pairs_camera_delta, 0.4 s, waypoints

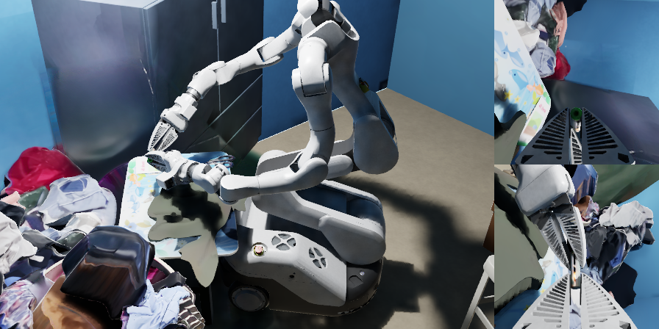R -340 -54 2038, -54 80 -24, -70 -59 -39, 17. L -348 -22 2005, -73 -21 66, -26 -80 -54, 20. Base. Camera 1263, 0 -83 -56

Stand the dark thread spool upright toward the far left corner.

R: position x=+1 y=+1 z=+1 rotation rx=+0.1 ry=+0.1 rz=-0.2 grip=+22 | L: position x=+0 y=-2 z=-1 rotation rx=+0.2 ry=+0.0 rz=+0.1 grip=-5
